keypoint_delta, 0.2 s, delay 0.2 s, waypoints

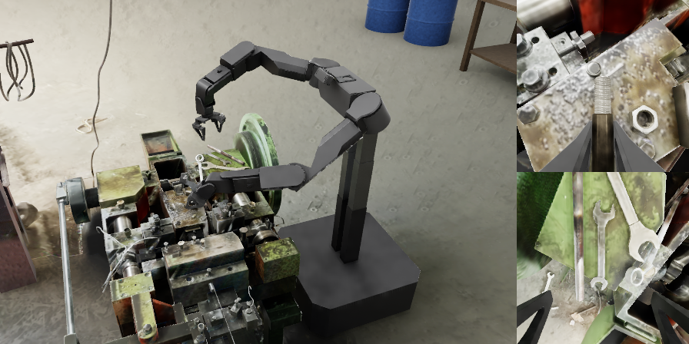R -216 1031 1816, 13 99 -11, -65 0 -76, 100. L -280 1152 1448, -62 77 15, 22 -1 98, 21. Camera 1155, 0 56 83, 100 0 0

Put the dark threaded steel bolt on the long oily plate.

R499500501505500502498501496 L503508504498504477508503518
